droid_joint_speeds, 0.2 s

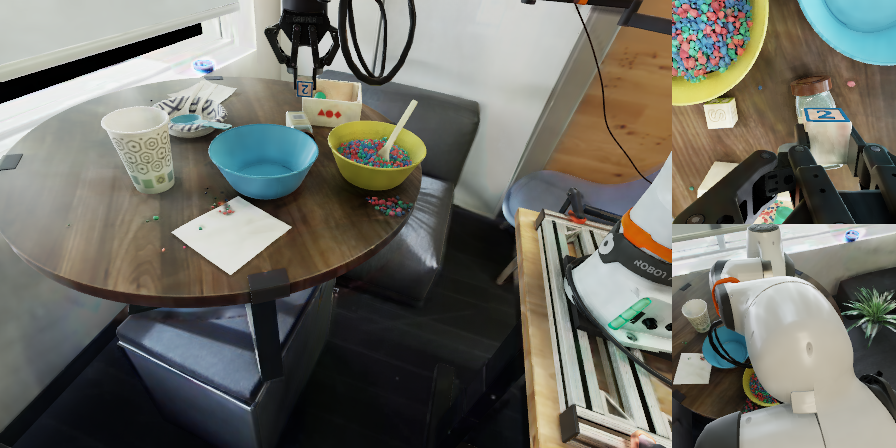R joints -11 15 5 -104 -1 116 60, 612 -65 132, -6 3 -100, 91 40 -4, 29. Camera 342 534 359, 22 -73 -65, -93 -36 9

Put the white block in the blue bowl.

[0.14, -0.01, 0.04, -0.08, 0.04, 0.10, 0.51, 1.00]
